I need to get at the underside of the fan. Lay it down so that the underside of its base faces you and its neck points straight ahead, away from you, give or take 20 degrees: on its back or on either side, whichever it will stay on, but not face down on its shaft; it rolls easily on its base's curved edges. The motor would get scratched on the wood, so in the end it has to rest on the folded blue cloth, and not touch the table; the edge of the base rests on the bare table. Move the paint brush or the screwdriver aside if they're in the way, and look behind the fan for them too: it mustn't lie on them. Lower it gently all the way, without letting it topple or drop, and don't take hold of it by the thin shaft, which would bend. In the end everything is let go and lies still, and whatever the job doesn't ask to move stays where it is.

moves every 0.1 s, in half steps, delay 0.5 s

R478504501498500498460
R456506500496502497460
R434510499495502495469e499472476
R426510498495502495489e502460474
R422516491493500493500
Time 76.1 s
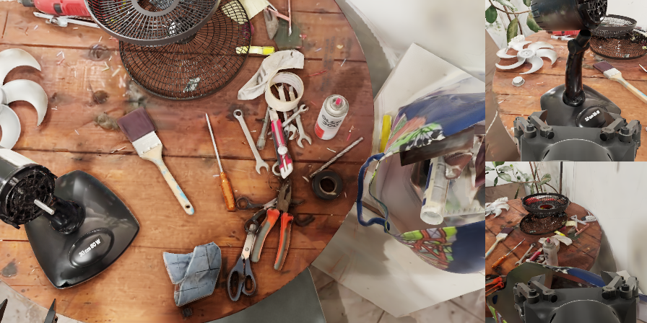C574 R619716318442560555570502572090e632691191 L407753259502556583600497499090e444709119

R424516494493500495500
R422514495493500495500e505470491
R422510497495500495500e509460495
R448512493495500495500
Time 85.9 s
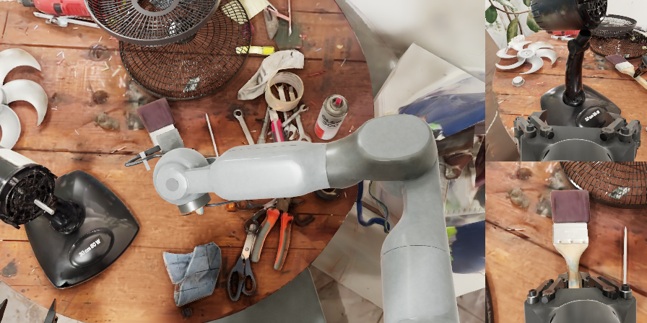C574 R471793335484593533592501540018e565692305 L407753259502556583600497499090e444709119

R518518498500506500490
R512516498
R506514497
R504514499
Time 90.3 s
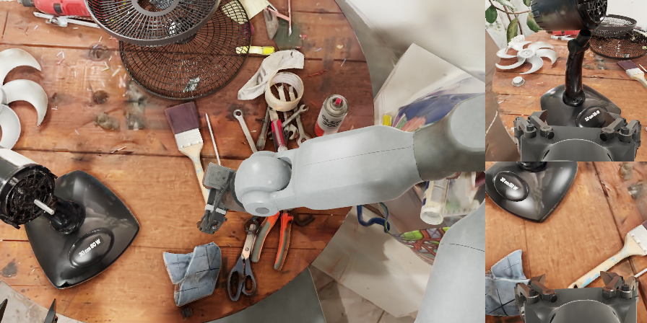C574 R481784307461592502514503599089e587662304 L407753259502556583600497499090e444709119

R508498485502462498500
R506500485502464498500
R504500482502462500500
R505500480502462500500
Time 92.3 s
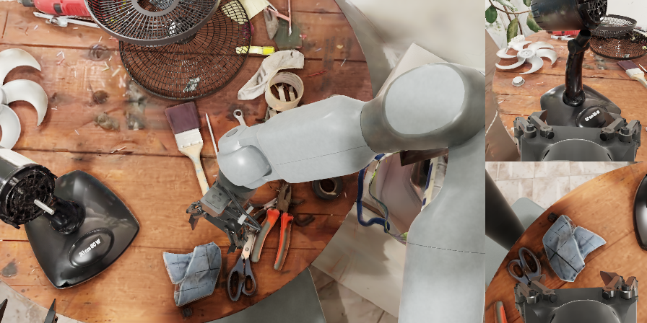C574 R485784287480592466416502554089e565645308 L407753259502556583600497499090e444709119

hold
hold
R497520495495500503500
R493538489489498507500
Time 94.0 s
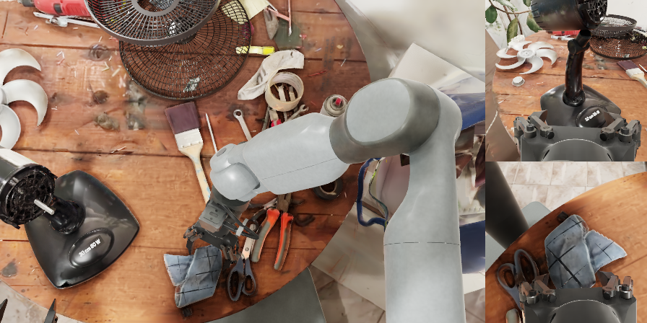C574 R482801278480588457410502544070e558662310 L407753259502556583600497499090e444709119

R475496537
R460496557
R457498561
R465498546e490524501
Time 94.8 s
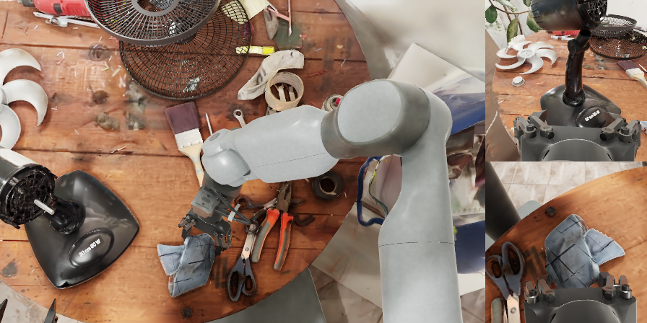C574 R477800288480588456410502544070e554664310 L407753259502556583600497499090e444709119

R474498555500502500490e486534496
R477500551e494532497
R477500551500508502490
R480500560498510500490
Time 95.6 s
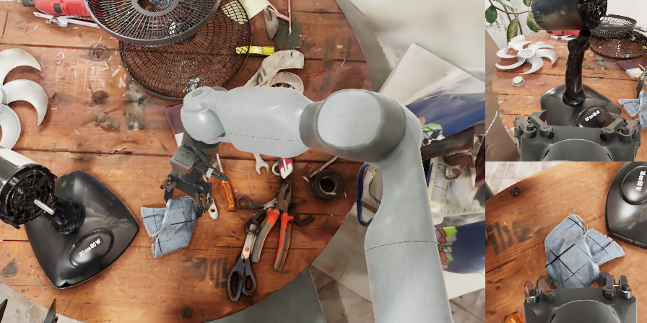C574 R468800307480588457411501545070e549673310 L407753259502556583600497499090e444709119

R480498540500524502490
R474498545500530500490
R469498550500536500490
R463498547500538502490
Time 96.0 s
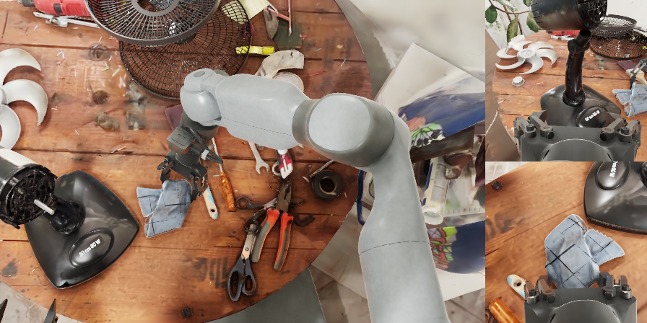C574 R464800321474588461417501556070e547677309 L407753259502556583600497499090e444709119

R461498537498536502490
R461498537500536502490
R458496539500536502490e503524494
R459496531498532502490e501526494
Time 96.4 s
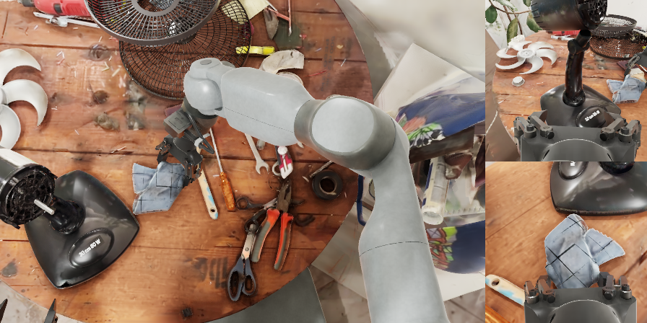C574 R460800329468589467430501571070e547681308 L407753259502556583600497499090e444709119

R471498520498522502490
R477498517500516502490
R475496517500516502490
R478496515500514502490
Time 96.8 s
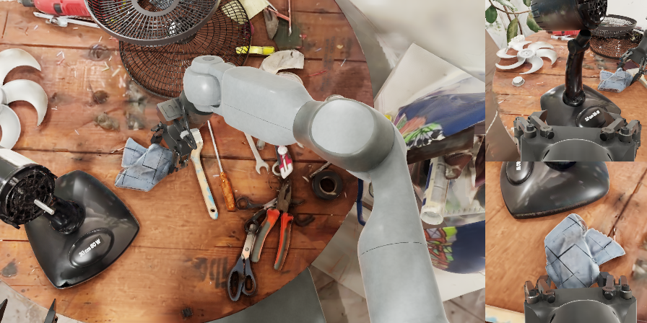C574 R453800338460589476451501587070e547683308 L407753259502556583600497499090e444709119

R480496511500510500490
R483498510500508500490
R485496504
R490498503500506502490e503512496
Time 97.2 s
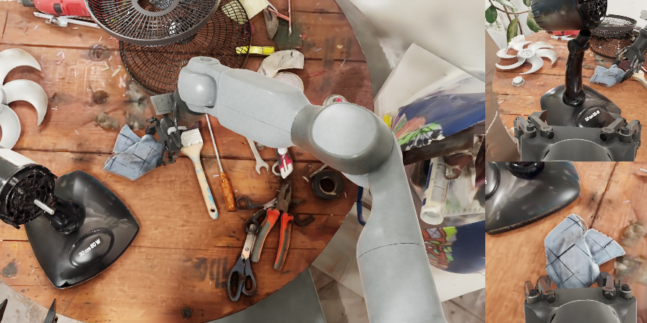C574 R448800342456588482464501593070e547686307 L407753259502556583600497499090e444709119

R489498505500506502490e503514496
R489498505498506502490
R489498509498506500490
R489496507500506500490
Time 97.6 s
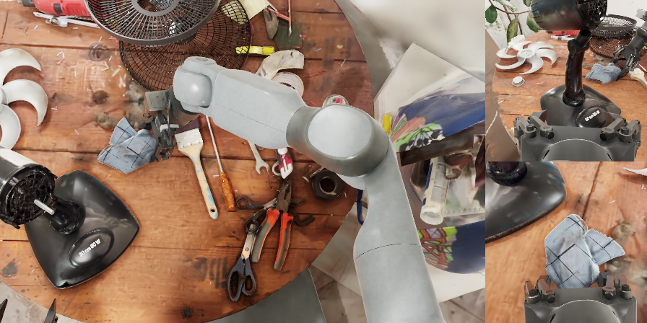C574 R446800345456588485470501595070e546687307 L407753259502556583600497499090e444709119

R490496499
R495496495
R498498498
R498498500
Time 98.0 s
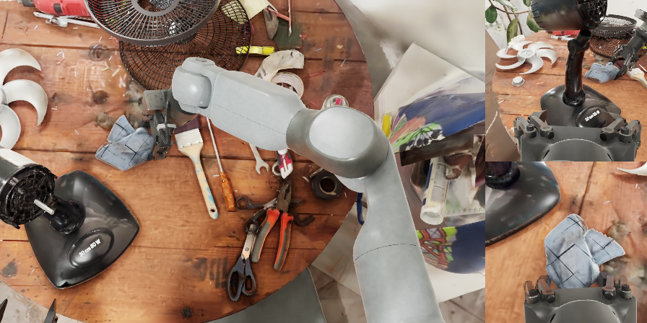C574 R445800347455588487475501597070e545689306 L407753259502556583600497499090e444709119

R496496499
hold
hold
R500500500500500502521
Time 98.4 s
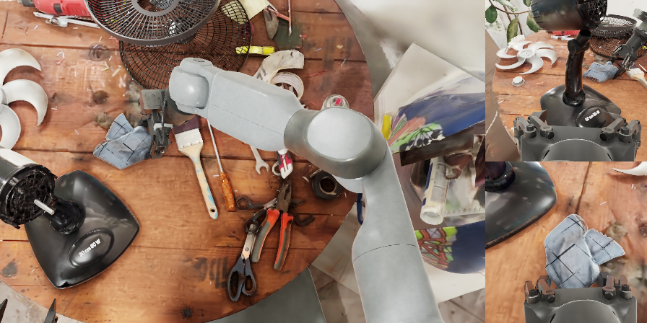C574 R444800347455588488476501597070e545689306 L407753259502556583600497499090e444709119

R500500500500500500521
R512480502500500500518 L499500510506504499500e478486495
R524458505500500500506 L496502518512508498500e470488498
R537440513 L491510519514510498500
R544434514 L493510521516512498500
R545434508500500502500 L492508525518512498500
R531456508 L492508515512506498500
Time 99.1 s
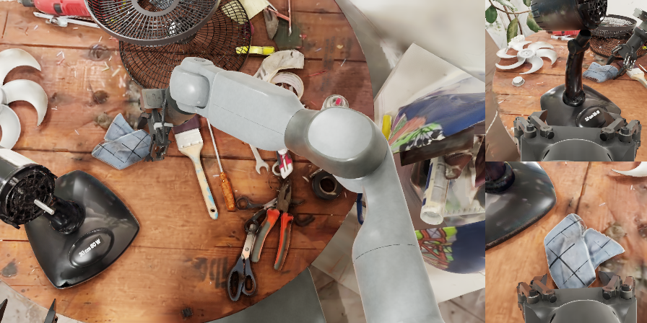C574 R444799346455588487476502597089e547687307 L407752260504554584600496498090e442709120

R538464503499500504500 L492508515512506498500
R550462491499500506500 L495504522516510498500
R564454493499502508500e590482492 L492508525519512497500
R548466501 L494506517512508498500
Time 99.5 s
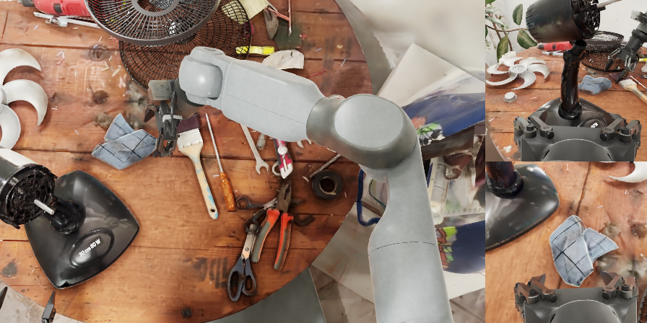C574 R451788347454588487475502597089e556681309 L406752265511543589599497489090e438710121

R551472495499500506500 L492508517510508497500
R556472486499498508500 L495504524516510498500
R573468486499502508500 L490506527518512498500
R553478493499502506500 L492508517512508498500
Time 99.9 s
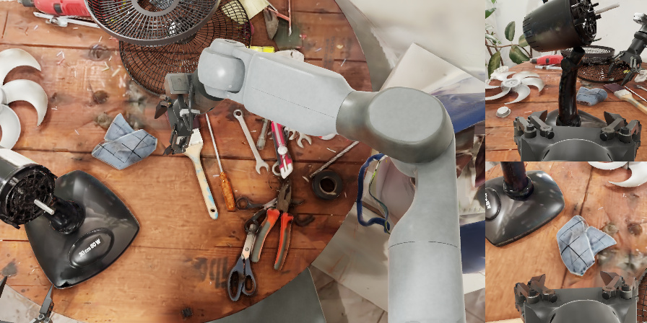C574 R459780345451586486475501597089e567676308 L405753269518533593598497482090e435713124

R552476491499500508500 L489506519512508498500
R558472486499500508500 L495506522517510496500
R573470486499502508500 L490506527518510498500
R552478491499502506500 L492508517512508498500
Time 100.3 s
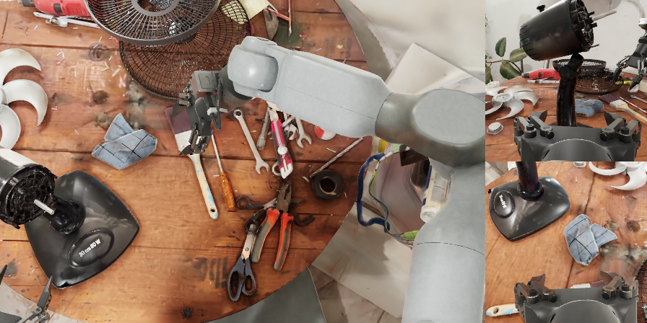C574 R470775343447583485475502597089e581674306 L405753273525522594597498474090e431718129

R554480491499502506500 L491506519512508498500
R559474484499500508500 L493506523516510498500
R573470484499500508500 L492508527518512498500
R554478491 L491508519512508498500
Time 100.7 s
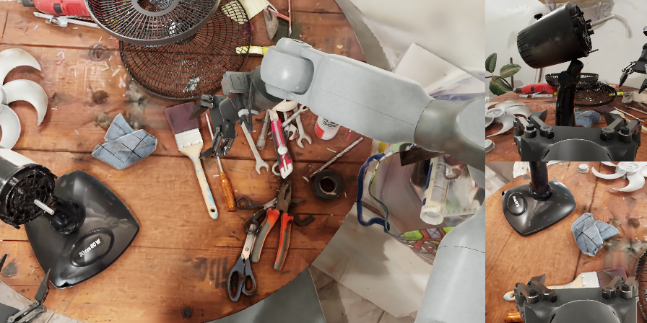C574 R480769340442580484475501597089e593672301 L404753277532511594595501468090e427723135

R547482492499502506500 L489506519512506498500
R542482488499500506500 L494504517512508498500
R545484492499502504500 L493506519512508498500
R535486493499502504500 L494506515510506499500
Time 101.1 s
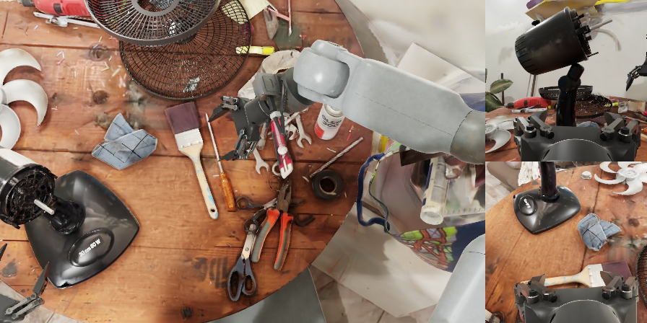C574 R490764336438577483475501597089e604670295 L403754282539500592592504461090e423728142

R529488494 L494506513508504499500
R525492495500500502500 L495504509506504499500
R512494498 L494502511506504499500
R506500499 L494502513508506499500
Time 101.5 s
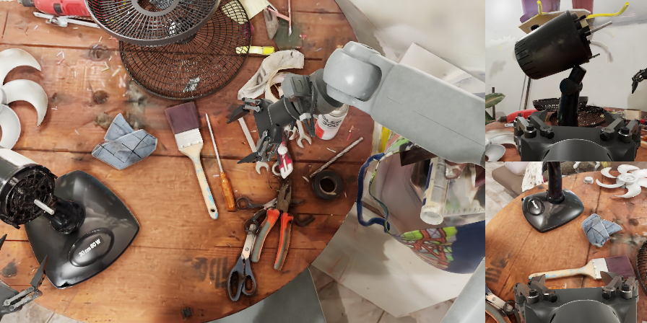C574 R498760335435574483475501597089e612669289 L402754285544491589590506456090e420732150

L496502514508506499500
L494504511508504499500
L496504512508504499500
L496504512508504499500
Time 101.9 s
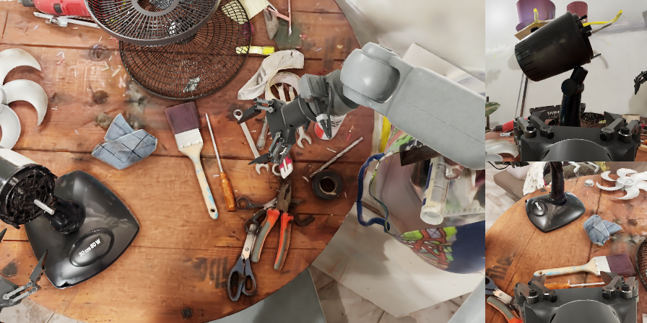C574 R503759334434573483476501597089e615668286 L401755287547486587588508454090e418735156

L497504510506504499500
L497504506e487496508
Le490494499
hold
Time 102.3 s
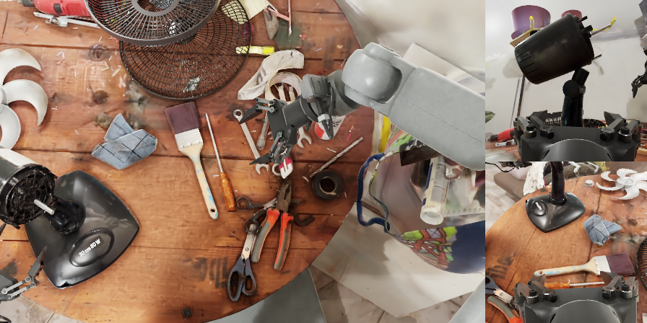C574 R503759333434573483476501597089e616668286 L401755290550480584586511451090e416737161

hold
hold
hold
hold
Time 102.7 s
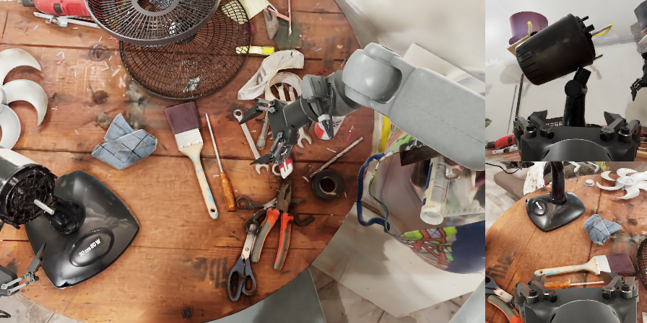C574 R503759333434573483475501597089e616668286 L400755291552478582585512450090e415737165

hold
hold
L512496518502500502500
L523490536501500504500
L535482551
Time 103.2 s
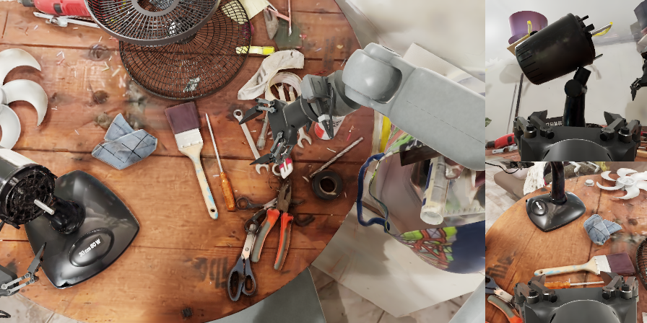C574 R503759333434573483475501597089e616668286 L400755291552478583585512450090e415737165

L535478551504502503500
L526484534
L520488529
L520490529
L522486529
L517488523
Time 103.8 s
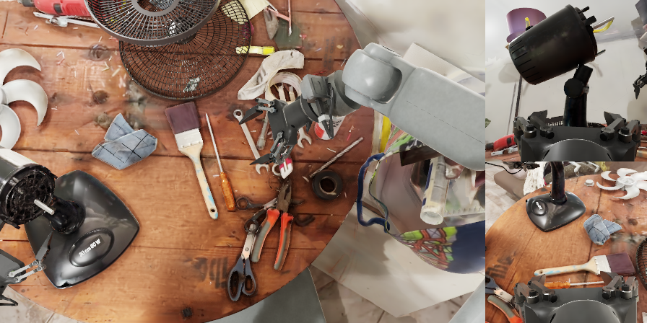C574 R503759333434573483475501597089e616668286 L405754299552479583585514450090e415738167

L513490520e516512516
L512492516e518512515
L508490513
L507490511
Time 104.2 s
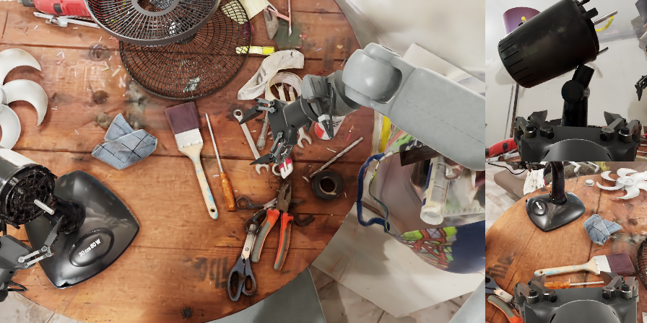C574 R503759333434573483475501597089e616668286 L409752304552478582585515450090e417740171

L508492513
L510492514
L509494511
L505494507502500500460
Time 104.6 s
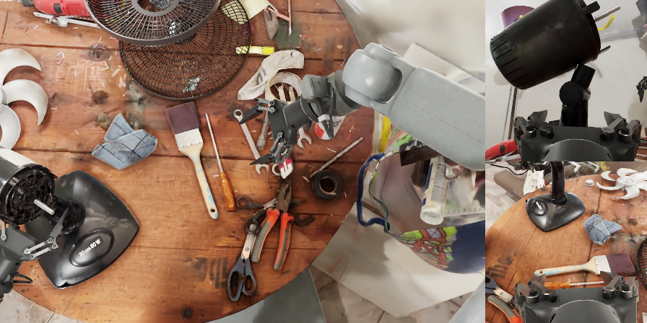C574 R503759333434573483475501597089e616668286 L411752307552478582585515450090e418742173

L504496503502500500460
L502496502500500500460
L502496502500500500460
L502496502500500500460
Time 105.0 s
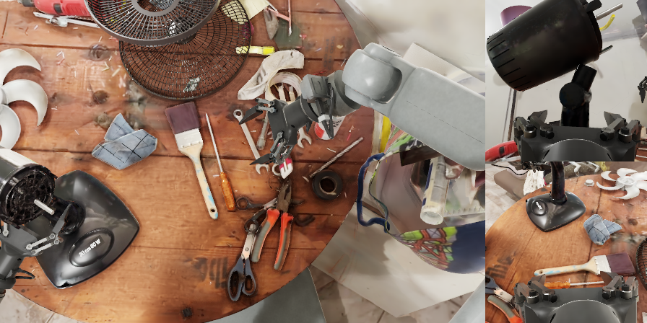C574 R503759333434573483475501597089e616668286 L412751309552478582585515450090e419742174

L500496502502500500460
L500496500502500500460
L500496500500500500460
hold
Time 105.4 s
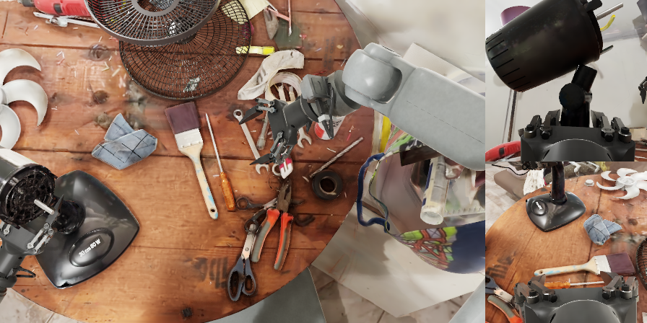C574 R503759333434573483475501597089e616668286 L412751309552478582585515450045e419742174

hold
hold
hold
L500480500
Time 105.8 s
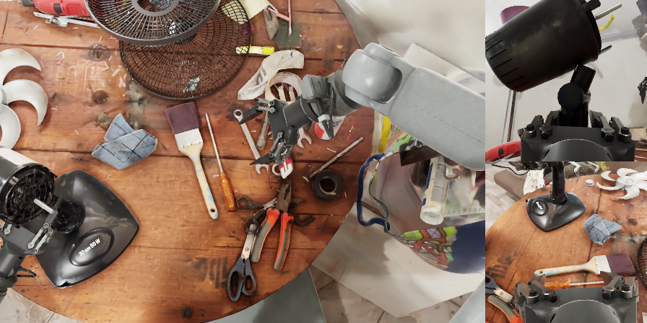C574 R503759333434573483475501597089e616668286 L412751309552478582585515450046e419742174

L502464500
L508456503495496505490
L511452508490490511490
L523454507484488514490
L533456507480486515490
L537458507478484515490
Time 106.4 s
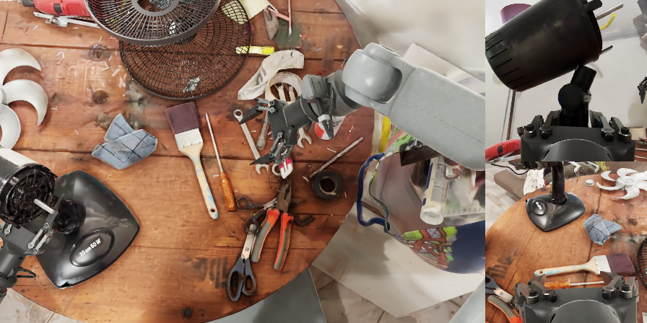C574 R503759333434573483475501597089e616668286 L413750309553480583585513449045e419742172

L539458507476484515490
L540462505476484515490
L542466506476486513490
L546474506476486511490
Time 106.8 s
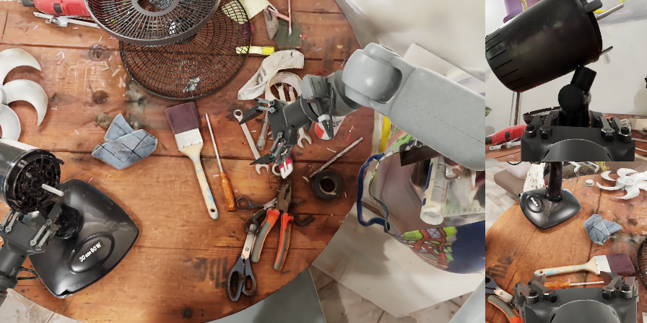C574 R503759333434573483475501597089e616668286 L416748311545498589589512456045e419739165

L543478508474486511490
L543480510475486509490
L543482510475486507490
L541490510475486507490
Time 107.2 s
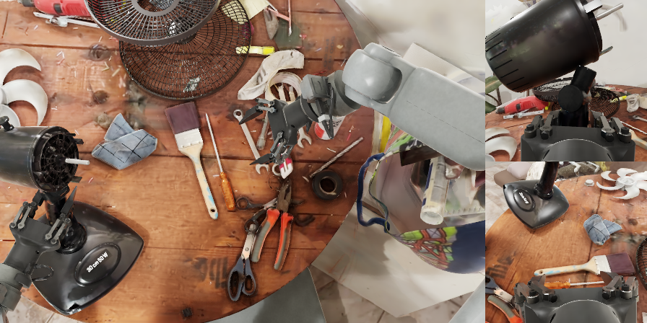C574 R503759333434573483475501597089e616668286 L421747311531524592593510466045e420737159

L500500500500500500460
L500500500500500500460
L495498505501496496460
L501494508
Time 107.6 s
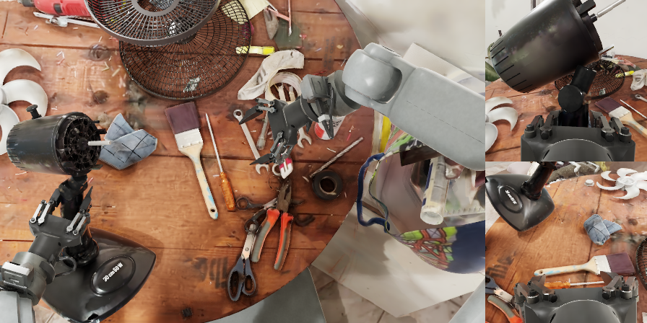C574 R503759333434573483475501597089e616668286 L428747312521543588596507474042e416736162

L501494504
L504494503
L504494503
L504494503
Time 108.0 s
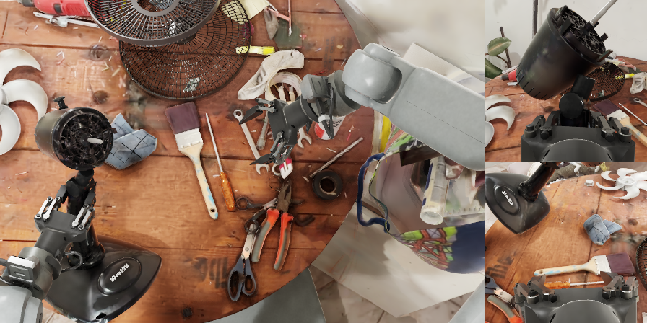C574 R503759333434573483475501597089e616668286 L428748313519544588597504476042e406731162

L502494502
L501494504
L499494504
L500496502
L498496502
L498496502
L498496502
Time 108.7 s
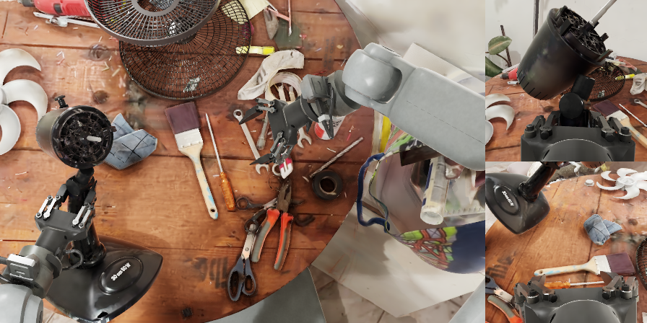C574 R503759333434573483475501597089e616668286 L429748313520544588597504476042e407732163

hold
Le476482497
Le454464498
Le444454498
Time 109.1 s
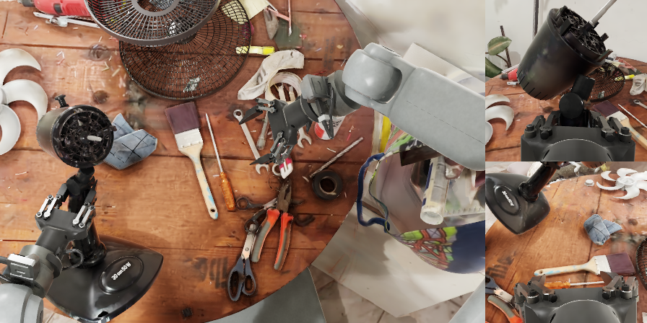C574 R503759333434573483475501597089e616668286 L429748313520543588597504476042e405730163

Le441450500
Le437442503
Le432436507
L498502498e432430509
L496504497e434426513
L496504497e435424515
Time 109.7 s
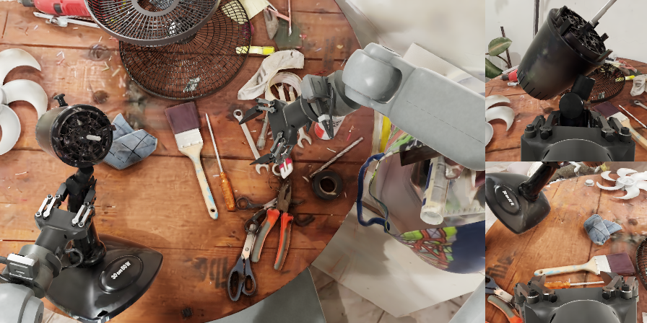C574 R503759333434573483475501597089e616668286 L429747314520543588597504476042e398725163

L494502497e437422520
L492504497e440418522
L492504497e444416527
L490504497e448416529
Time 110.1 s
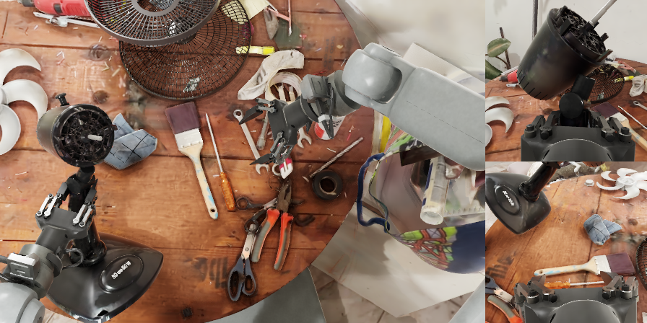C574 R503759333434573483475501597089e616668286 L429747314521543588597504475042e388716165

L488504496
L486504496
L488504498
L490502499
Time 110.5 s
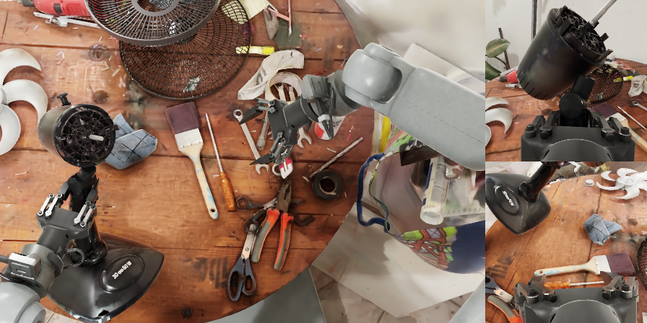C574 R503759333434573483475501597089e616668286 L430747314521543588597504475042e380706168

L494502499
L494502499
hold
hold
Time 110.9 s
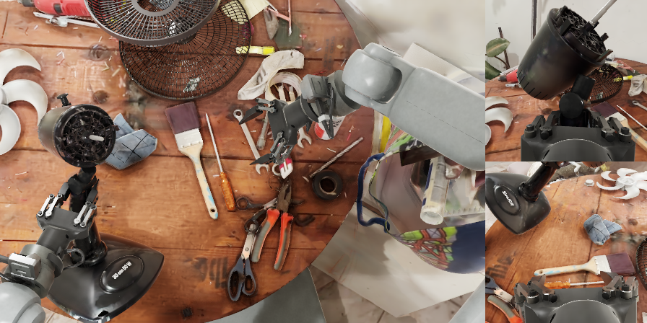C574 R503759333434573483475501597089e616668286 L429747314521543588597504475042e376699170

hold
hold
hold
L500490502
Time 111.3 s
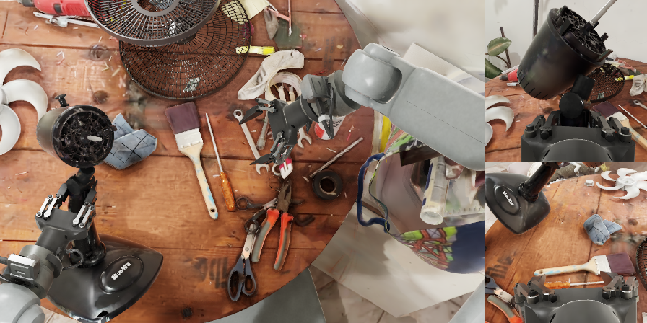C574 R503759333434573483475501597089e616668286 L429748313520543588597504476042e375697171

L502478502
L515478496496498501490
L530482490494498503490
L551496481490496503490
L560504476486494502490
L566512473484494502490e513544536
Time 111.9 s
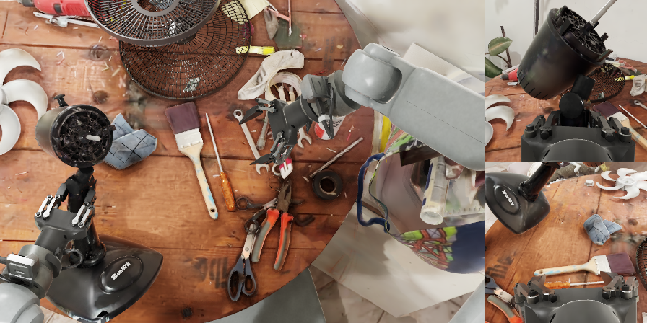C574 R503759333434573483475501597089e616668286 L428746313519544588597504477042e375698171

L564510476485494504490e514542546
L555516481485492506490
L555520483483492506490
L546522488483492506490e499512581
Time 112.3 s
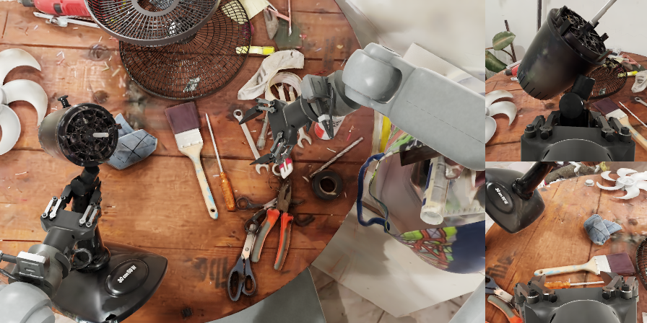C574 R503759333434573483475501597089e616668286 L434746310514551585598505481042e377703174

L537522493485494508490
L528524500485492508490
L520530505485492508490
L508530515484492510490
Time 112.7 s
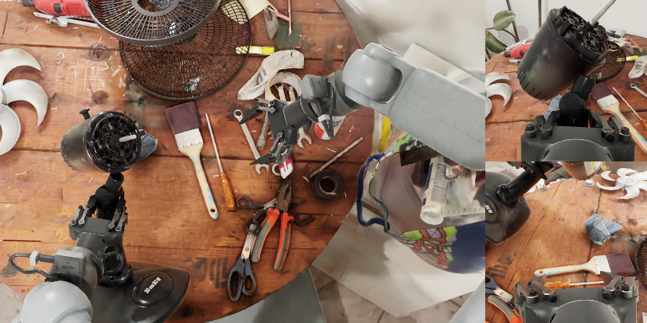C574 R503759333434573483475501597089e616668286 L444751307505562579599506489042e380712184

L503532521483492510490e515502581
L496532526483492508490
L492530529483490508490
L488534529481490507490e515490569
